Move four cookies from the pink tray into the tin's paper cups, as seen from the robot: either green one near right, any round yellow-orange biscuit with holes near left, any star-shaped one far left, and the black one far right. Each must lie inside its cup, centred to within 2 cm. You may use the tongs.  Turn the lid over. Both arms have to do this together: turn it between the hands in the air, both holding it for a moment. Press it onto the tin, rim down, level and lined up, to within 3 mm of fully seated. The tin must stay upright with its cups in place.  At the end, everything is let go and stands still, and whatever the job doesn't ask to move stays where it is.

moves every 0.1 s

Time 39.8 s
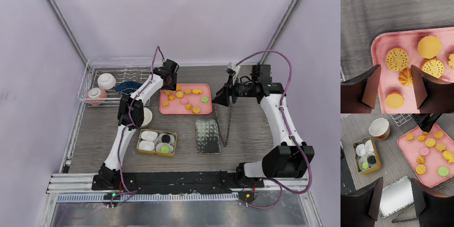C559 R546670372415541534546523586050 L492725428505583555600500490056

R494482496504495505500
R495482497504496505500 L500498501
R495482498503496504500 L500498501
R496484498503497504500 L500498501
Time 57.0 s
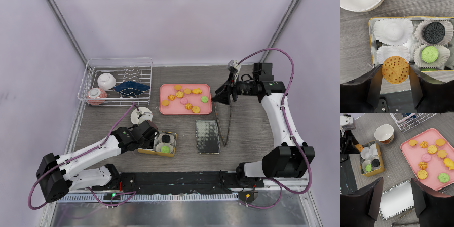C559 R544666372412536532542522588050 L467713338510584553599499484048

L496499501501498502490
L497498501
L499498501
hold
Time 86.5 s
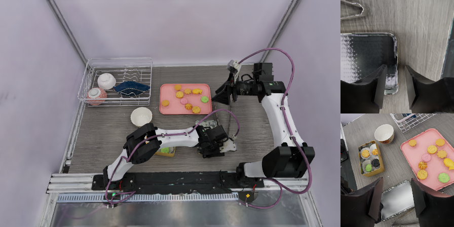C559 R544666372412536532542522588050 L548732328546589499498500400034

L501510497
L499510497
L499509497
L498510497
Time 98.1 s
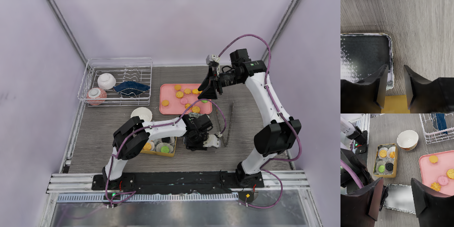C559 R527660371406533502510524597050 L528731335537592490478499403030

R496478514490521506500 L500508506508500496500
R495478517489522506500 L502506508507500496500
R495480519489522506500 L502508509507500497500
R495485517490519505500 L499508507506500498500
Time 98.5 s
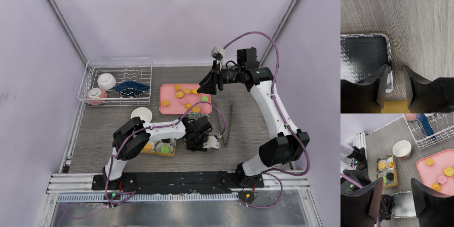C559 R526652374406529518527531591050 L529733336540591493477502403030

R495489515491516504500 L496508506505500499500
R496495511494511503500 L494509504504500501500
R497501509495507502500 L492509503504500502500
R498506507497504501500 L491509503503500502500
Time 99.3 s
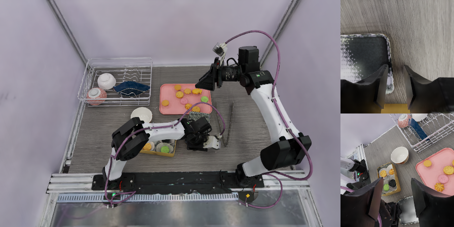C559 R525650377408527527536539585050 L531733337544590495477506403025

R499503502 L491508501501500504470
L491508499500500504480
L490508497498499504500
L490508496498499504500
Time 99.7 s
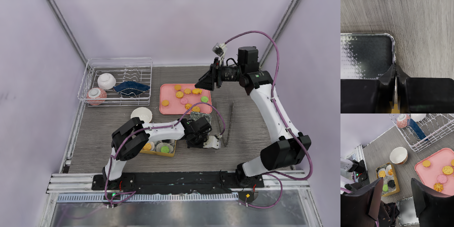C559 R525650378408527528537538585050 L531733338544590497477508403002

L490508496498499504500
L490493496498500504499
L490478497498500504499
L490473497498500505499
L487459500501501504499
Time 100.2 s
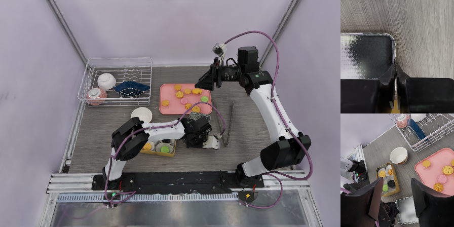C559 R525650378408527528537538585050 L529732337540592496477506403002

L488447504504502502499
L490435509508503499499
L497438511509503496499
L492440517514506495499
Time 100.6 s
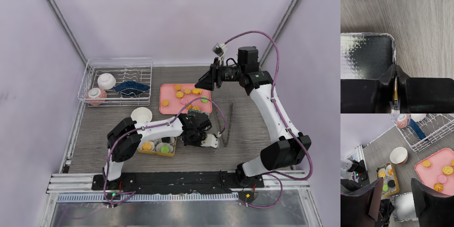C559 R525650378408527528537538585050 L525722337536593498474508404002

L484446520517508497499
L482455520517508498499
L475458523520509500499
L468463526522510501499
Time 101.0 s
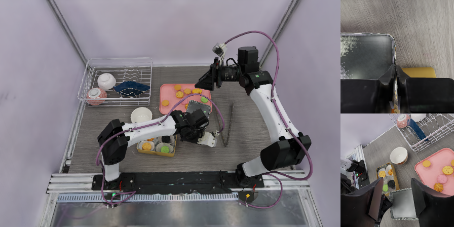C559 R525650377408527528537538585050 L520712341538592508466522409002

L460467527525512504499
L458466528527513505499
L460464528528513505499
L463463529528513506499
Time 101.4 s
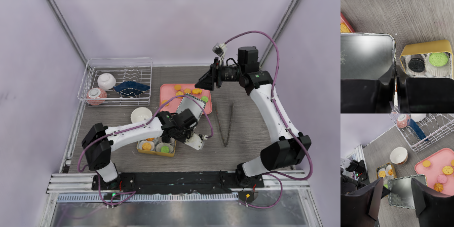C559 R525650377408527528537538585050 L507707346533592521453536420002

L463464529529513507499
L463464528529512507499
L461465526529512509499
L461465525528511510499
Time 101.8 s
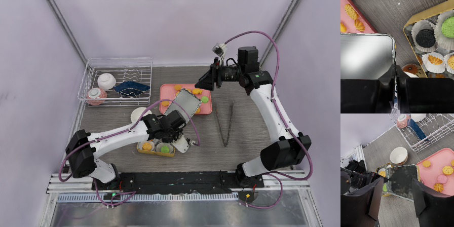C559 R525650377408527528537538585050 L495702351529588537439547436002

R498504499499496500500 L462465524528511511499
R496508499498492501500 L461467522528510512499
R492513498498486501500 L461469519527509513499
R489517500497482502500 L463470517525508513499
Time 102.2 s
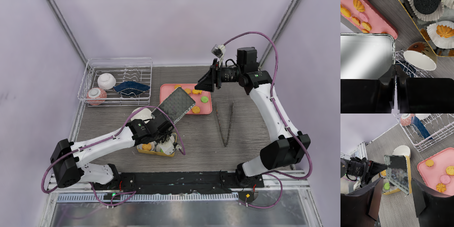C559 R524652376406527522532540586050 L482697354523582552426550454002

R490516502498484502500 L473472515521505510499
R489513501499483503500 L477474514519504509499
R490508498500482503500 L481477513516503508499
R490504498501482504500 L482480511515502507499
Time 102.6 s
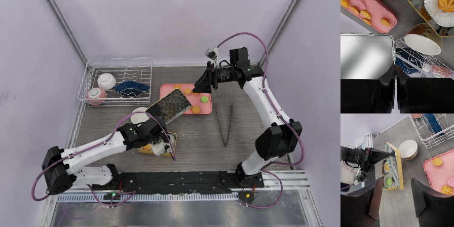C559 R522658377404527508519543588050 L475695356518577561418547466002

R491507498500483504500 L488480511512500503499
R493509496498485503500 L494482510510499501499
R493507496498487504500 L498483509507498498499
R493505496499488504500 L499484509506498497499
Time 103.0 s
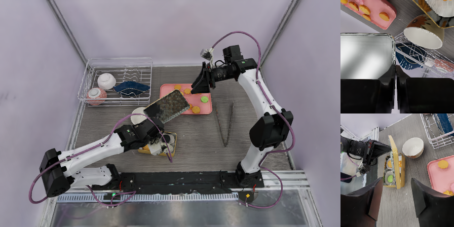C559 R520661377404526496508544590050 L473694357517575564416545470002

R493506496498488504500 L499485508506497497499
R494505497498488504500 L499485508506497497499
R495503498498490504500 L499486507505498497499
R497502496497493504500 L500488505504498497499
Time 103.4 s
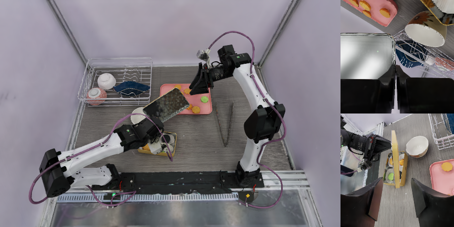C559 R518663377404526487499544590050 L473692358516573566417546469002

R498499495497496503500 L500490504503499498499
R498495497499497504500 L502493502
R497494499499498504500 L503495501
R498494500499498504500 L503496500
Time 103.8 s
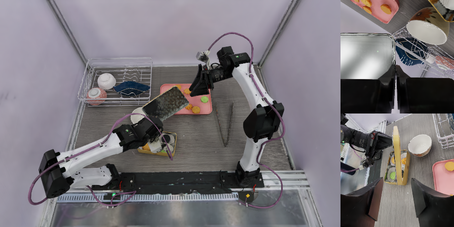C559 R518663376404525485497544590050 L472691359516572568417547470002

R498495501499498503500 L503496500
R498498501 L502497500
R499502501
R500503500
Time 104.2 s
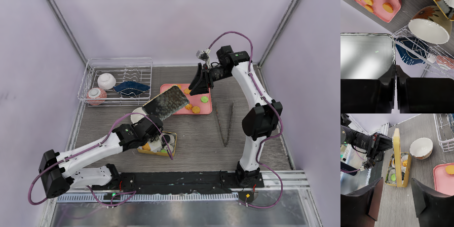C559 R518662376404522483495544589050 L473690359517571569418548470002

hold
hold
hold
hold
R492504499501500501500
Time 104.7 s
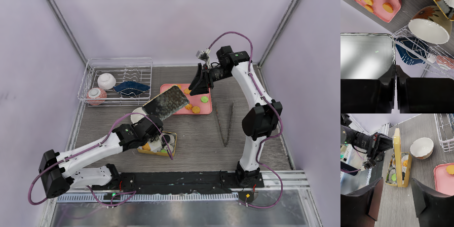C559 R518662376404522483495545589050 L473690359517571569418548470002

R485507496503498503500
R479509494503498503500
R478501493506499503500
R480491494508500504500
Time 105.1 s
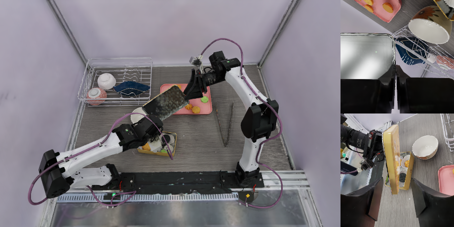C559 R511670374405521479491548587050 L473690359517571569418548470002

R482486496509501504500
R488486499507502503500
R494489501505503502500
R499491502504503500500
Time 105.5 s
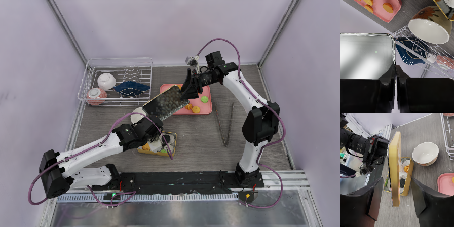C559 R507668374404519479489545589050 L473690359517571569418548470002

R502491501504503500500
R503491500504503500500
R503491500505502500500
R503492499505502500460
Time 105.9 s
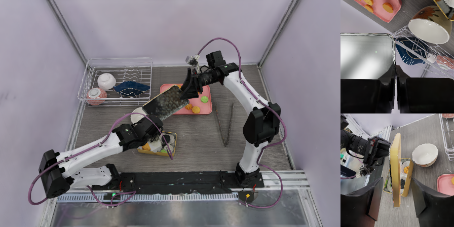C559 R507666374404519480490543590045 L473690359517571569418548470002

R502496500503502499460
R501500502501502499461
R501503501499501499487
R501503501499501499487
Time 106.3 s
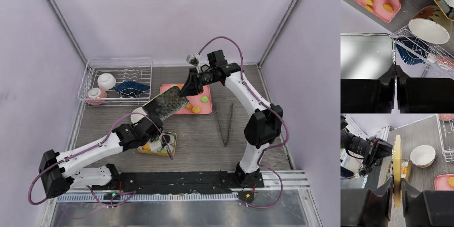C559 R507665374404519482491541591014 L473690359517571569418548470002

R501502500499500499487
R501502500
R501502500
R501502500
hold
L500501500500500500525
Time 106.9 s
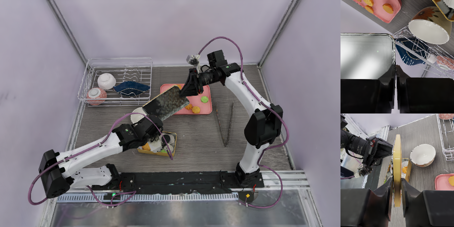C559 R507666374404520482492541591014 L473690359517571568418548470003

L500500500500500500525
L499500501500499500522
R499498502
R498497502
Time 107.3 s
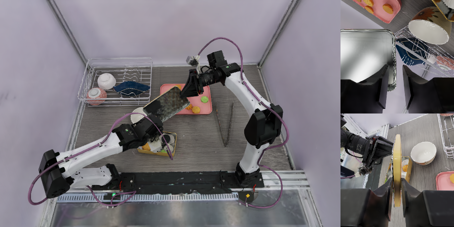C559 R508667373404522482493542590014 L473690359517571568418548470026

R498497502
R498497502
R499499502 L497490490
L494480479
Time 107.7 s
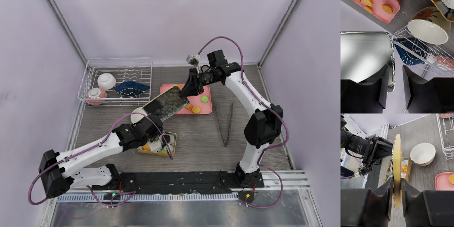C559 R507666374404521482492541591014 L472690358516572568418548469026

L493477478
L481487482494495498505
L466505490487489499505
L459523495480486499508
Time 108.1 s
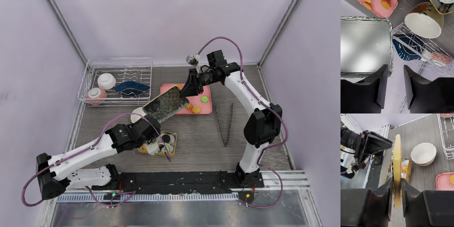C559 R507666374404521481492542590014 L468685354514574566420548463030

L458532497476486497505
L475525495481492496500
L480526492481493494505
L482528490480493492505
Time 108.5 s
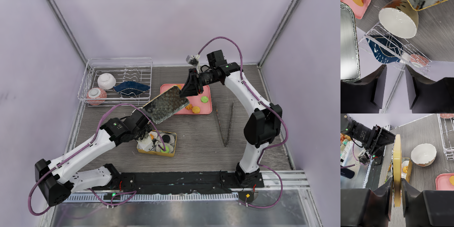C559 R507666374404520481491542590014 L456692356507584554428542445037

L478532488478490489508
L474534487477487488505
R499502495506499501490 L479535483477488486507
R498504491511498503490 L482536479476489485505
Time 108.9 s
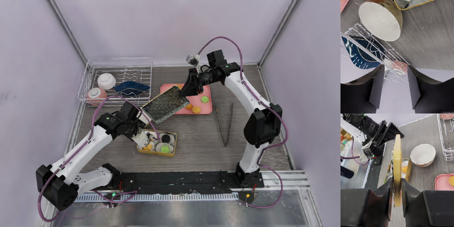C559 R507666374404520482491540591014 L447697356508590542443539428044

R497507484518497505490 L484536476476489484507
R496506477523496506490 L487536474476489483505
R494500473529495507490 L491533473478489481507
R493496474533495508490 L493530472479489479505
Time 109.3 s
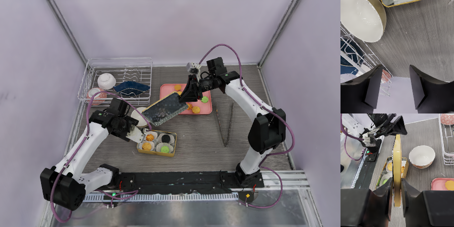C559 R506670368404519480485524596014 L439703353514594529461533414052

R493500477534496508490 L496527472480488478507
R494505480533497507490 L499524473482488477500
R494508483532498507490 L503521474483489476506
R493509484532499506490 L505519474485488475500
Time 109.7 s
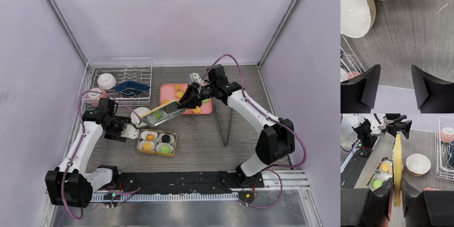C559 R504671361404517479478496597014 L433707350526594522482527405059

R494509484533499507490 L507516475486488473507
R493507484533499507490 L509514476488487473505
R494507484533499507490 L512511478489487472507
R494507485533500507490 L513508480491487471500
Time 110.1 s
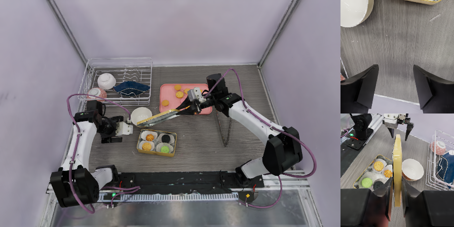C559 R502673354404516478474468591014 L430709347538590522504522402066

R494508485533500507490 L514505483493487471506
R494509485533500507490 L514503484494486470500
R494508486533500507490 L516500487496486470506
R495509486532500507490 L516498489497486470500
